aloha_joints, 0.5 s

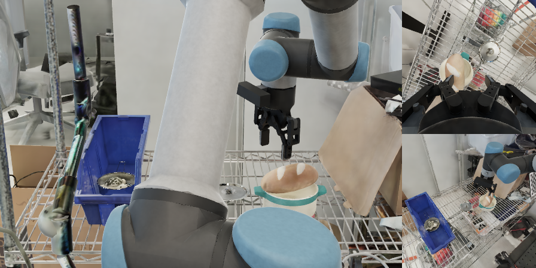R joints -194 -50 84 -128 -89 -136, 726 -42 137, 7 0 -100, 85 53 6, 76. Camera -595 68 665, 94 4 -35, 4 -100 0
[-3.391, -0.877, 1.471, -2.235, -1.554, -2.373, 0.89]

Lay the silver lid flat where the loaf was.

[-3.236, -0.696, 1.193, -2.067, -1.573, -2.218, 0.90]
